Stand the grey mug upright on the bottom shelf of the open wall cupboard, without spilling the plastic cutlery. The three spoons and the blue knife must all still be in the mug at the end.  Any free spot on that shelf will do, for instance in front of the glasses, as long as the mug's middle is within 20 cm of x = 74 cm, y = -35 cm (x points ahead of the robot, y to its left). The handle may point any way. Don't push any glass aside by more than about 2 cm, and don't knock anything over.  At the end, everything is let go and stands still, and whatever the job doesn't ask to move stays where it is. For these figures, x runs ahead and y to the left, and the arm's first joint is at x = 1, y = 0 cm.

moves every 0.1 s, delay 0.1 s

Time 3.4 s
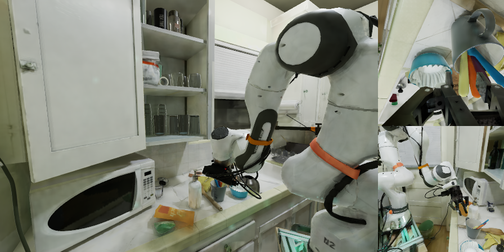C504 R548588443519581556417483553037e572460332

hold
R502508504
R504517509500501500500
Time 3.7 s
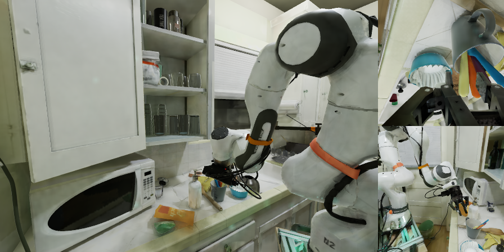C504 R548588443519581556417483553037e572460333

R506529517500503501500
R506539522499504502500
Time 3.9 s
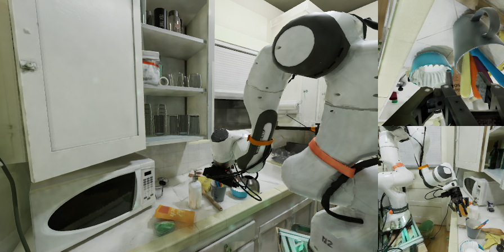C504 R550590444521579557417484553037e572460336

R503541525498503504500
R497541525497502507500
